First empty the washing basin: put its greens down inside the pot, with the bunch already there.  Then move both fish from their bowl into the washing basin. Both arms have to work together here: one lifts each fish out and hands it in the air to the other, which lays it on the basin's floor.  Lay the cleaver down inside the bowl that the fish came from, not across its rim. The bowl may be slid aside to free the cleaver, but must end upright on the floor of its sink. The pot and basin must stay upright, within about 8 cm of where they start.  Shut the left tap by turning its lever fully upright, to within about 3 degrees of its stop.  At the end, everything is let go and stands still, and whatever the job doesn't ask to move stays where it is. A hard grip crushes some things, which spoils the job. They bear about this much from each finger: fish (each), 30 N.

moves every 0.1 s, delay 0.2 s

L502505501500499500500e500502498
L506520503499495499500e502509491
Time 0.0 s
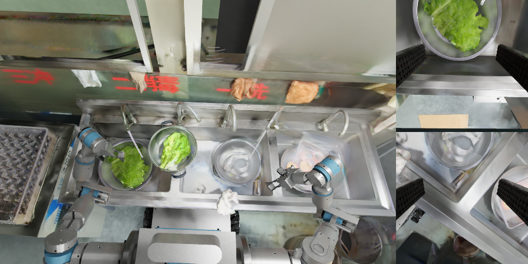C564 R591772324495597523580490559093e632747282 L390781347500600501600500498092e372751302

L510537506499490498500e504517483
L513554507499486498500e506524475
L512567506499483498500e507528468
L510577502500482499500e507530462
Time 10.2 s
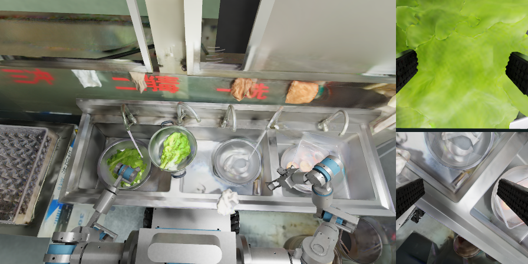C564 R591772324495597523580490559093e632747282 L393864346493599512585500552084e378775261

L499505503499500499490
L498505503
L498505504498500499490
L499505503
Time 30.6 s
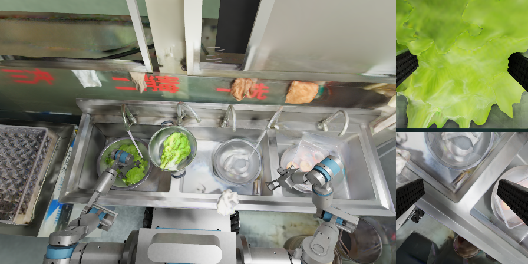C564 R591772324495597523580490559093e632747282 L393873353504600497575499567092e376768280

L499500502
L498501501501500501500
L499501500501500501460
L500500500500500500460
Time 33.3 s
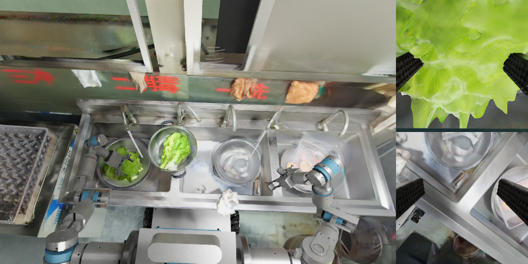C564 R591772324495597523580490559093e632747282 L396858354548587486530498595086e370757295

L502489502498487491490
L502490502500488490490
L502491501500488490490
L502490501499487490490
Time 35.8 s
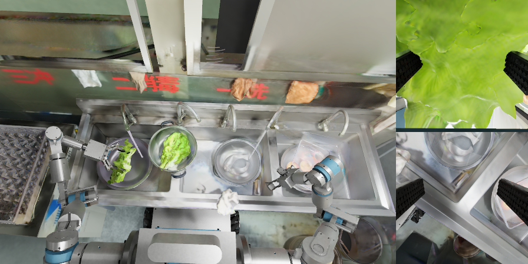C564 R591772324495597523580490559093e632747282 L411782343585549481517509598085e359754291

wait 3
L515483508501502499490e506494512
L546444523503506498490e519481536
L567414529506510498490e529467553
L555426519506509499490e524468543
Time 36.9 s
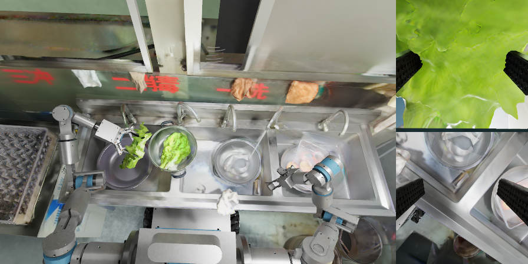C564 R591772324495597523580490559093e632747282 L434753352583550475528502596085e369742308

hold
L513504508499500500490e507498505
L547513525498500502490e525493516
L585525540498500506490e547485527
L606534543502501511490e562476531
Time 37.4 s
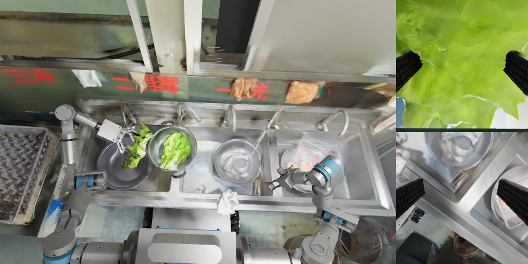C564 R591772324495597523580490559093e632747282 L442756357582550474527505596085e376740311

L605538537507503515490e565471527
L586533528511503515490e557470520
L552520517509502511490e537480510
L520507507504501504490e516490504
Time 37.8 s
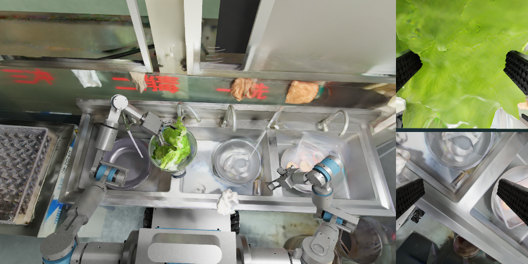C564 R591772324495597523580490559093e632747282 L484772371571567477529502596085e396732320

L503501502
hold
hold
hold
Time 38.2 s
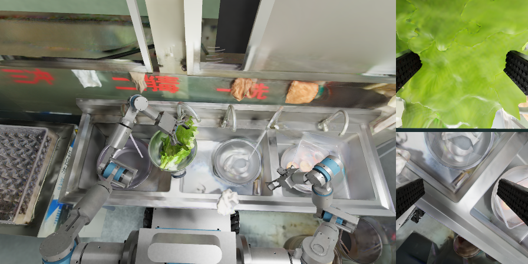C564 R591772324495597523580490559093e632747282 L489773373568570479529500596085e403728322

L500506497501504503490
L500511494502507505490
L500511493502508505490
L500509494502506503490
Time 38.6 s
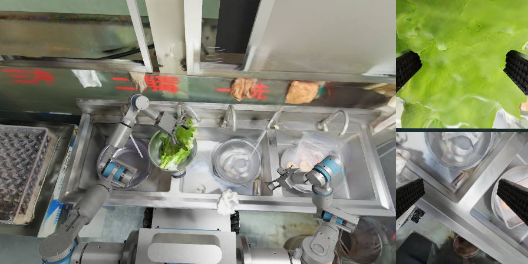C564 R591772324495597523580490559093e632747282 L489776372564573477534500594085e403726322

L500509495502506504490e501488505
L500512493502508505490e503483507
L499511494502508505490
L499509495501506504490
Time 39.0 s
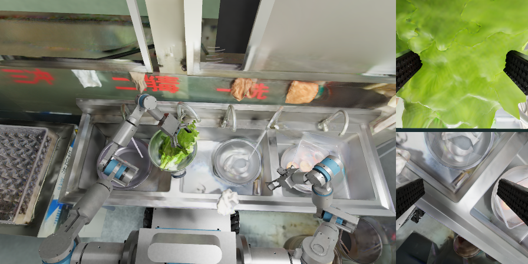C564 R591772324495597523580490559093e632747282 L489780369557577472544499590085e406721324

L497509494503508505490
L495510492505511506490
L496507494504509505490
L496507494503509505490e505489503
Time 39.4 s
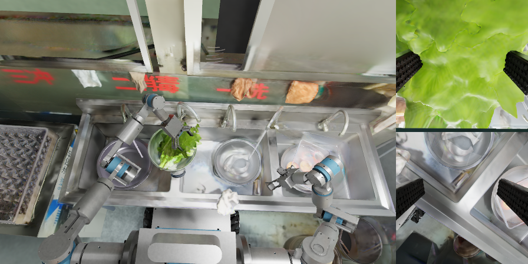C564 R591772324495597523580490559093e632747282 L489784366548582469555499583085e410716325

L495509492504511506490e506489502
L496506494504508504490
L497506493504509504490
L496508491504512506490
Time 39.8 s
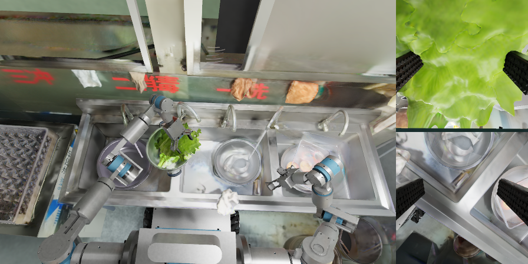C564 R591772324495597523580490559093e632747282 L486788363537587469565499576085e413713326

L497507493503508505490
L495506495505508504490
L491508495507512505490
L494505497505508503490e494501501
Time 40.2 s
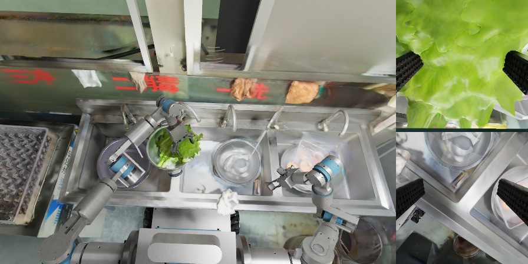C564 R591772324495597523580490559093e632747282 L484789361527592470575499566084e415713325

L494506496505507503490e492503501
L490508495507511505490
L493506496504508504490
L494506496504508504490
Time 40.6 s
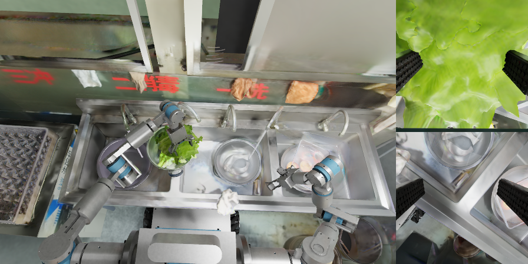C564 R591772324495597523580490559093e632747282 L480792359517596476584498554084e413715325

L491508495507511505490
L494506496505508503490
L493506497505506502490
L491507499507508503490
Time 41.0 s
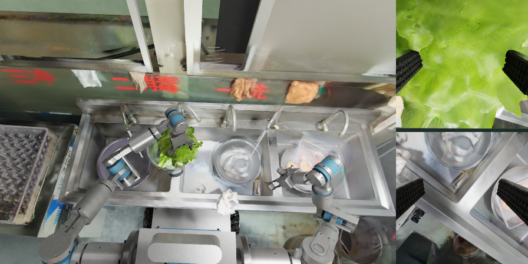C564 R591772324495597523580490559093e632747282 L478795357510598481590499543084e411719325

L494506499505506502490e499516495
L494505499505505502490e500517494
L492507499506506502490
L494506499505506502490
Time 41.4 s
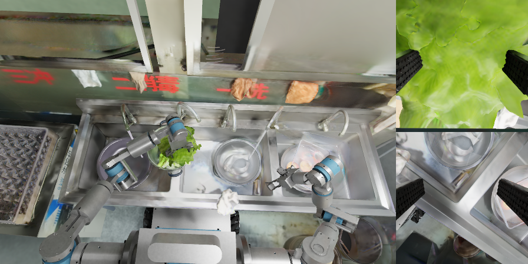C564 R591772324495597523580490559093e632747282 L474797358505599490594499535084e409723324

L493505499504506502490
L494505499505506502490e500515493
L494505499505505502490e501518491
L496505499504504502490
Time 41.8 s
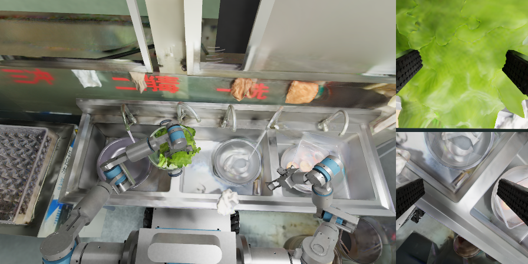C564 R591772324495597523580490559093e632747282 L472799358502600497597499526083e407728322

L496504500504504501490
L496503500505504501490
L496504501505503501490e501516491
L497503501504503501490e504518489
